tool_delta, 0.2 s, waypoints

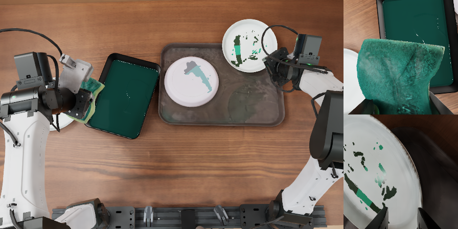R 296 869 447, -24 79 57, 51 60 -62, 28. L -246 718 276, 17 89 41, 93 0 -38, 44. Camera 920, -2 95 30, 100 2 0

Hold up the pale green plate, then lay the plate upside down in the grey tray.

R496516520496498502499 L500500500500500500456
